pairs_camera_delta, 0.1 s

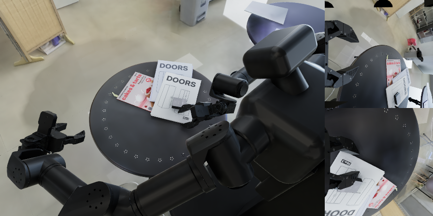R 95 50 1127, -61 25 75, -18 -97 17, 56. L -366 91 962, 16 -16 97, 93 36 -9, 76. Camera 981, 0 -57 -82

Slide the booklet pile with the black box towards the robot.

R: position x=+1 y=-13 z=+6 rotation rx=+0.2 ry=+0.0 rz=+0.0 grip=-1 | L: position x=+0 y=+0 z=+0 rotation rx=+0.0 ry=+0.0 rz=-0.1 grip=-1
